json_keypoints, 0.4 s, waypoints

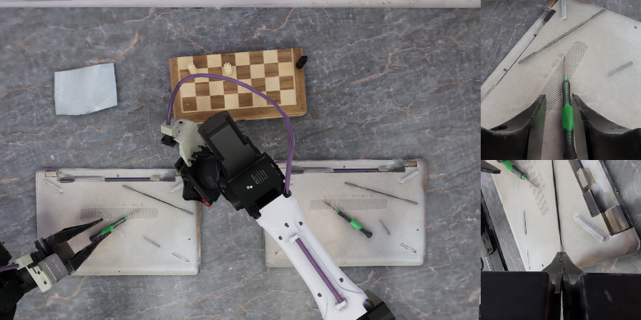R 367 112 66, -21 78 -59, 61 -37 -70, 0. L 294 288 64, 50 -82 -27, -86 -51 -4, 26. Camera 457 5 739, -3 0 -100, 0 -100 0
{"right": {"points": [392.0, 18.8, 136.8, 360.9, 116.0, 73.0, 373.0, 108.6, 58.9]}, "left": {"points": [233.3, 385.9, 96.2, 274.2, 275.8, 62.7, 313.4, 299.3, 64.4]}}

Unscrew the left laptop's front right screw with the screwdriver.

{"right": {"points": [393.2, 18.8, 136.6, 361.1, 115.8, 72.9, 373.3, 108.6, 58.9]}, "left": {"points": [223.6, 382.6, 70.8, 265.4, 272.7, 37.4, 305.1, 297.4, 38.5]}}
